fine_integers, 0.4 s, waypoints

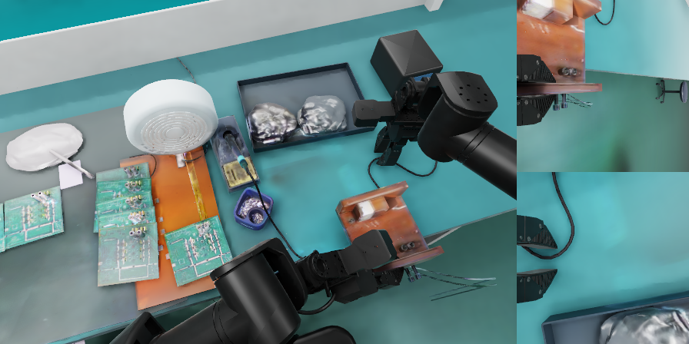R 487 -410 13, 1 0 -100, 96 -27 0, 29. L 223 -278 88, 0 -78 -62, -100 0 0, 15. Camera 165 11 763, 43 -13 -89, -29 -96 0
48651,-41016,1256,25000,19006,97,2917,22324,-27829,8762,16822,-16806,8115,1475

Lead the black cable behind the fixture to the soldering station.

48820,-41144,1354,24987,18982,106,0,22325,-27829,8762,16817,-16801,8102,0
